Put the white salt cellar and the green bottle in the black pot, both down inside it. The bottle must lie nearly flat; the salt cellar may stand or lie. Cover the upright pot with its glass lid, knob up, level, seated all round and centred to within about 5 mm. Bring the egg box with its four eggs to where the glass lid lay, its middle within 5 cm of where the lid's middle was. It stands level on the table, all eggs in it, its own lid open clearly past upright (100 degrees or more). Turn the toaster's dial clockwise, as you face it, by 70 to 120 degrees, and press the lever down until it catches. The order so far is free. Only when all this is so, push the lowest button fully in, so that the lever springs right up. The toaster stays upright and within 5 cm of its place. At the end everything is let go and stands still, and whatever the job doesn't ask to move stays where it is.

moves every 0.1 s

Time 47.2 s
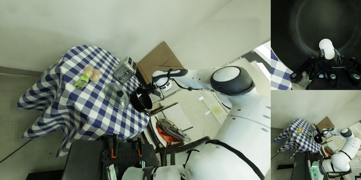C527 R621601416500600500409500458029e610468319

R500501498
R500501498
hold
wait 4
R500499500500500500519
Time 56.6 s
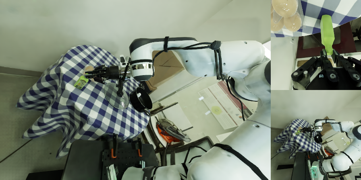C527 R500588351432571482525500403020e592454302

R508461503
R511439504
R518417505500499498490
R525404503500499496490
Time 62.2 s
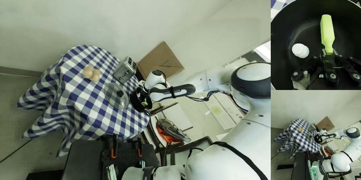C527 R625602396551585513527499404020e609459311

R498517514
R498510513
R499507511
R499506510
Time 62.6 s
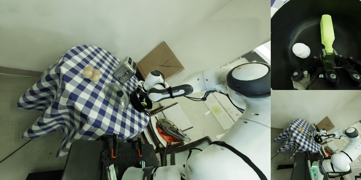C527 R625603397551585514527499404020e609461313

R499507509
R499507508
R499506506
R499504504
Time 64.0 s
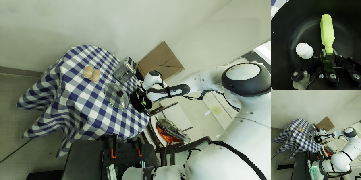C527 R625605400551585514526500404020e609463315

R500498498500500500518
R500498498500500500518
R500498498500500500518
R500498498500500500510
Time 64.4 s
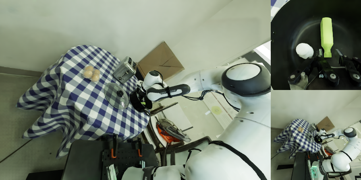C527 R625605400551585514526500404038e609463315

R500499498
R500499498
R500500498
hold
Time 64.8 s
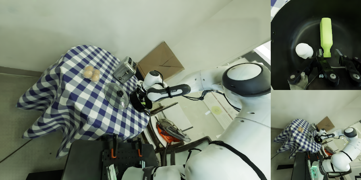C527 R625605399551585514526500404038e609463314

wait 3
R500492500
R500483500
R500462500
R500443499
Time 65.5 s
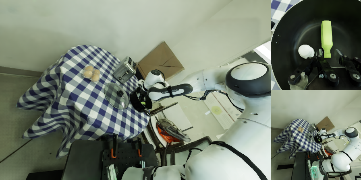C527 R625600401551584516526502404038e609460311

R496427495498501501500
R491418491497502502500
R466441480496506509509
R444468471495509516509
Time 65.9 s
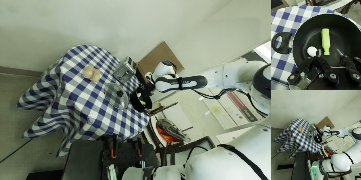C527 R619579401547587515522504403044e607451300

R426497465494512522514
R419515464494513524508
R418522466494513525514
R417523470495514526508
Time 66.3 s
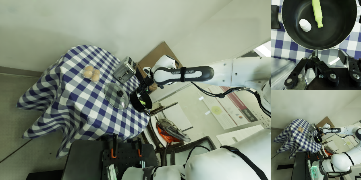C527 R595581390527596506508504400061e605448295

R420521473496514525514
R424519476497513523508
R441516483497510518506
R455513488498508514500
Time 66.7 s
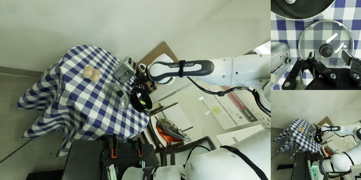C527 R574586383507600502495502400072e603448295

R473510495498506509500
R485507499499504506500
R491506502499502504500
R493505503499501504500
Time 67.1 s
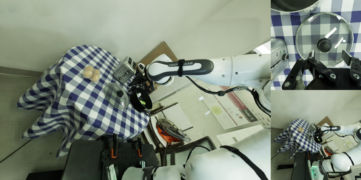C527 R571587381503600502492502400072e603448295

R493505503498501504500
R493505503498501503500
R494504503499500503500
R496503504
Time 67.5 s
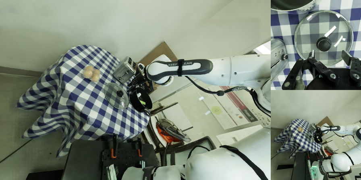C527 R570588381501600501490501400072e603449296

R497502504
R499500504
R499499503
hold
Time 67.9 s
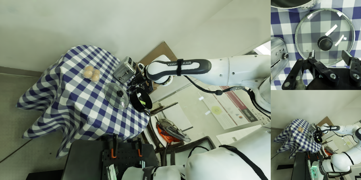C527 R569588382500600501491501400072e604449297

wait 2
R501500498
R501500498
R501500498
R501500498
R501500498
R501500498
R501509498
R501517497
R501532497
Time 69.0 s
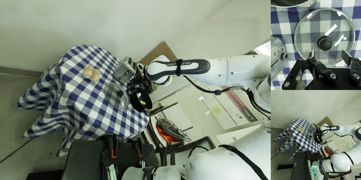C527 R569590382499600499491499400072e604450299

R501543499
R501545501
R500543502
R499531504
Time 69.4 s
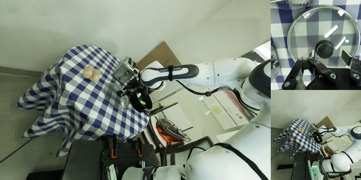C527 R569602380499600498492498400072e604455305

R498521506
R498510508502501498500
R499504508503501498500
R499501508503501498500
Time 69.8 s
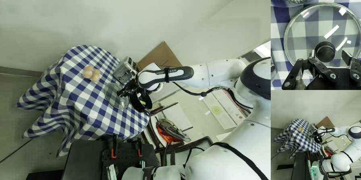C527 R569605380499600498492498400072e603457308

R500501507503501499500
R500501506502501499460
R500501506502501499460
R500501505502501499460
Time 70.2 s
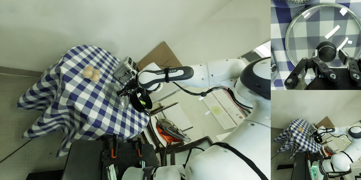C527 R569605381500600499492499400052e603457308

R499502503502501499460
R499502501501500500460
R499502500500500500460
R499502499500500500460
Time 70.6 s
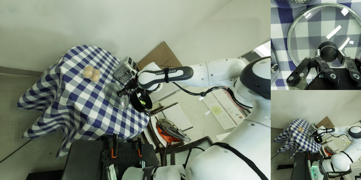C527 R569605382500600500491500400046e602457308

R499502499500500500460
R499502499
R499502499
R499502499
R500502499
R499502499
R499502499
R500502499
R499502499
R499502499
R497498498
R495494497
R491479495
R487464493
R487443493
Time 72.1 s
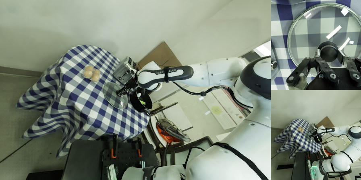C527 R566604381500600500491500400046e602456307

R490422493
R496405494
R501395493
R518398497500503500490
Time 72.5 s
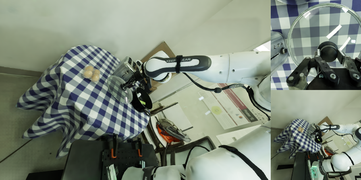C527 R563584382500600500489500401046e601449296

R533404500500506500490
R555424507499513500490
R569441512499517501490
R578459517499521501490
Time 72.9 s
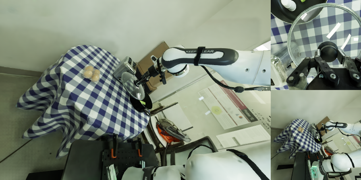C527 R578564386502600501475502403046e604443284

R581469519499522502490
R579476521498524502490
R576479522498525502490
R571490524499527503490
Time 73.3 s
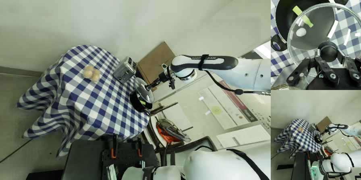C527 R605560393503600501452502412046e609443285

R569502526499528503490
R558520523499526503490
R548534522499524503490
R531532519500518503490
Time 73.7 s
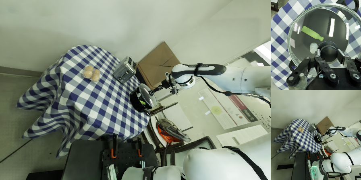C527 R624569398502600499431501428046e613447293

R519524516500513502490
R507507513501508502490
R501493510501504502490
R499485508
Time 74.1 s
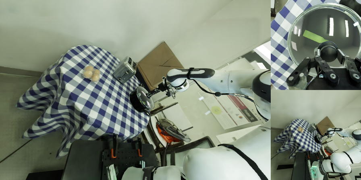C527 R628577400501600498425500434046e615451299

R499482506
R499483504
R498484502
R498486500
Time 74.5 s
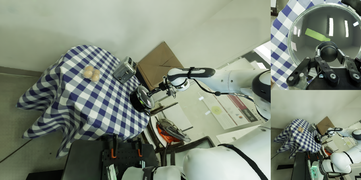C527 R628575402501600499424501435046e616451299

R498489497
R498491496
R499495496
R499498497
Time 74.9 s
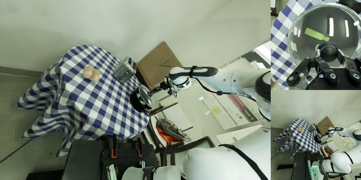C527 R627572402500600499424500435046e616450298

R500501497
R500502498
R500503498
R500502498
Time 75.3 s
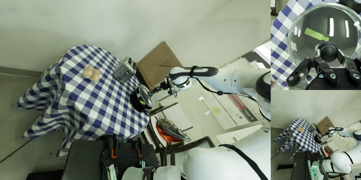C527 R627572402500600499424499435046e616450298

R500502499
hold
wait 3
R501506500
R501511499
